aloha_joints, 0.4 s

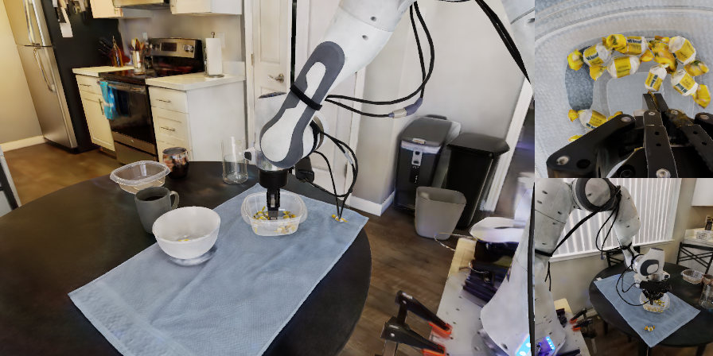R joints -11 31 4 -123 -7 153 -33, 564 -61 22, 1 0 -100, -55 83 -1, 3. Camera 130 571 502, 53 -74 -41, -82 -58 -1
[-0.190, 0.533, 0.075, -2.140, -0.125, 2.674, -0.585, 0.03]

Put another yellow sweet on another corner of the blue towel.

[-0.217, 0.370, 0.098, -2.140, -0.089, 2.502, -0.625, 0.00]
